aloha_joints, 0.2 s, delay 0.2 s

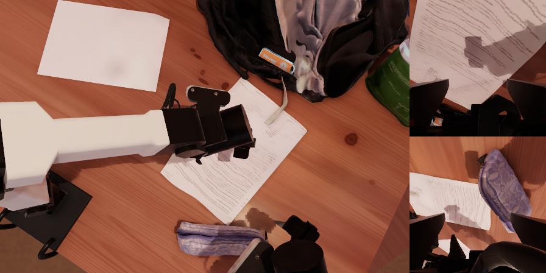R joints 49 62 48 -51 -1 -39, 156 -117 151, 24 35 -91, -97 11 -22, 88. L joints -43 102 71 -41 -10 -67, 295 58 85, 32 -8 -94, -33 92 -19, 79. Camera 150 9 761, 19 11 -98, 52 -85 1
[-0.759, 1.785, 1.240, -0.720, -0.175, -1.173, 0.90, 0.847, 1.076, 0.843, -0.891, -0.022, -0.673, 1.00]

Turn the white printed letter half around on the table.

[-0.743, 2.068, 1.536, -0.939, -0.084, -1.440, 0.90, 0.979, 1.319, 1.015, -1.030, -0.002, -0.813, 1.00]
